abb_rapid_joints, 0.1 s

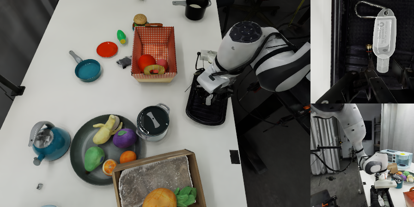R joints -9 23 -2 -135 3 159 -68, 495 -99 27, 0 1 -100, -82 57 0, 36. Camera 838 122 677, -19 -41 -89, -90 43 0
MoveAbsJ [-9.0,23.1,-2.0,-135.2,3.1,158.9,-67.9], vmax, fine, tool0;
g_MoveTo 35.5;

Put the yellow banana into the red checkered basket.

MoveAbsJ [-9.0,22.6,-2.1,-135.4,2.7,158.3,-67.8], vmax, fine, tool0;
g_MoveTo 36.1;
